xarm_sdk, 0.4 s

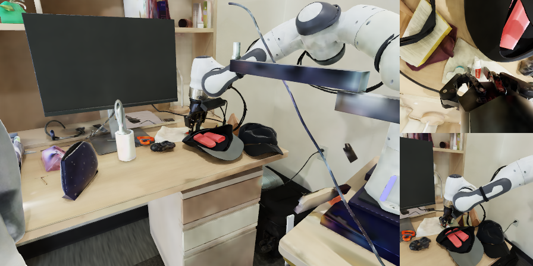R 763 61 28, 14 2 -99, -16 99 0, 44. Camera -75 752 446, 70 -61 -37, -65 -76 0
arm.set_servo_cartesian([763.2, 60.7, 27.8, 179.9, 8.2, -171.0])
arm.set_gripper_position(428)

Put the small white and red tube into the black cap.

arm.set_servo_cartesian([772.1, 62.1, 19.3, 179.8, 10.1, -171.1])
arm.set_gripper_position(0)
